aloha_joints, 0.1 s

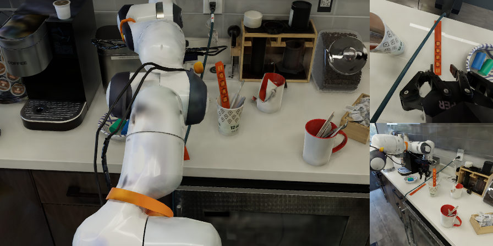R joints 3 57 9 -44 -11 79 -10, 681 54 72, -37 -12 -92, -30 95 0, 52. Camera -465 -130 901, 78 10 -62, 11 -99 -2
[0.044, 0.989, 0.151, -0.769, -0.199, 1.380, -0.175, 0.59]

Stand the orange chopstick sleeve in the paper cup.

[0.043, 0.980, 0.152, -0.791, -0.199, 1.393, -0.168, 0.59]
